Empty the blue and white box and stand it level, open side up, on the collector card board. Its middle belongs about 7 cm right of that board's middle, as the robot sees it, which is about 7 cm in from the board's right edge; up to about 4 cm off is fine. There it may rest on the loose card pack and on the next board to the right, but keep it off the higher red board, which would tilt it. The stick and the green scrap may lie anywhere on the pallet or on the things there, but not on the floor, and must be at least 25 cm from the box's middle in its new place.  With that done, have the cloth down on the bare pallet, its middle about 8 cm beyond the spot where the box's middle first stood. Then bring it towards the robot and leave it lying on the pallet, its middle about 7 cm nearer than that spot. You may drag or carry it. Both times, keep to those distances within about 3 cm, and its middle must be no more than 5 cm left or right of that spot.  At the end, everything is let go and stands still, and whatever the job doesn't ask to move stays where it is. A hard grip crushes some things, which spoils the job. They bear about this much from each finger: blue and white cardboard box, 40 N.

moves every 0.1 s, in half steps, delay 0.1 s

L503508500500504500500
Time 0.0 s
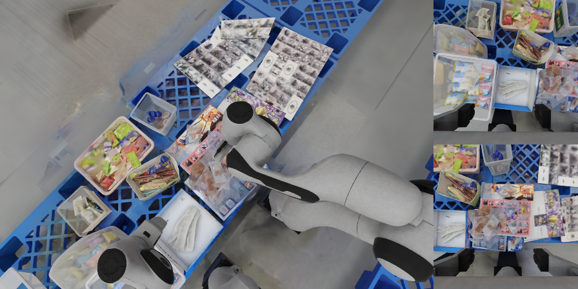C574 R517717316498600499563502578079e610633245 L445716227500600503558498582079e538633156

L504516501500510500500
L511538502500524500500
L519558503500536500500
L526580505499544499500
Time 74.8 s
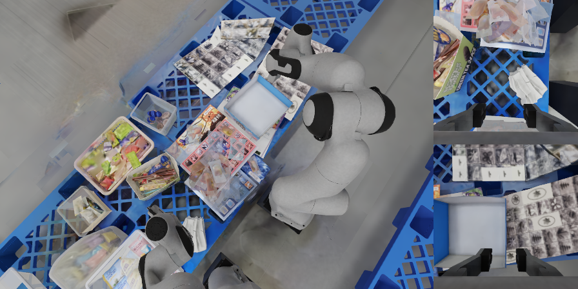C574 R581755414498600498571503570032e587641314 L458761241500600500579500438049e505626178

L497506503
L497506503
L497506503
L497506503
L497506503
L497506503
L497506503
L497506503
L497504506
L497504506
L497502506
L496500504
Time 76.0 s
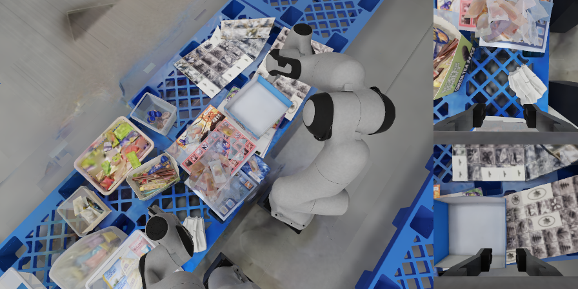C574 R581755414498600498571503570032e587641314 L458762241501600500579499438049e505626179

L497500503
hold
hold
hold
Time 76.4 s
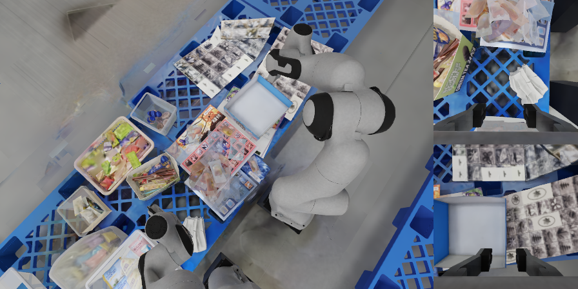C574 R581755414498600498571503570032e587641314 L457762241500600500578499438049e504626180

hold
hold
hold
hold
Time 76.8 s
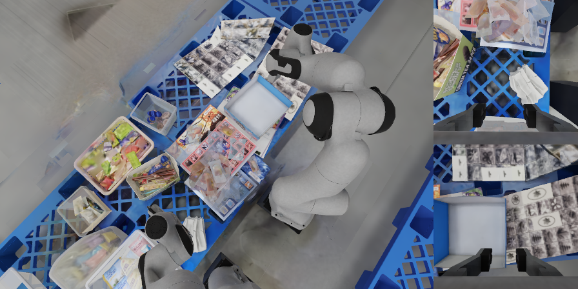C574 R581755414498600498571503570032e587641314 L457762241500600500578500438049e504626180

hold
hold
hold
hold
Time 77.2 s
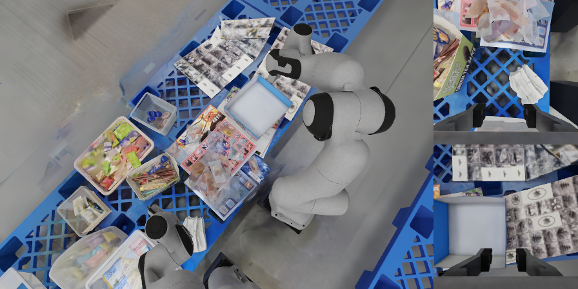C574 R581755414498600498571503570032e587641314 L457762241500600500578500438049e504626180

hold
hold
hold
hold
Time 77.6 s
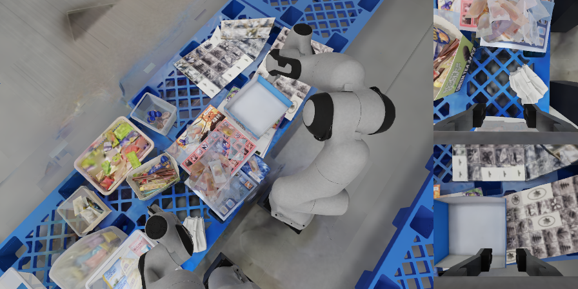C574 R581755414498600498571503570032e587641314 L457762241500600500579500438049e504626180

done
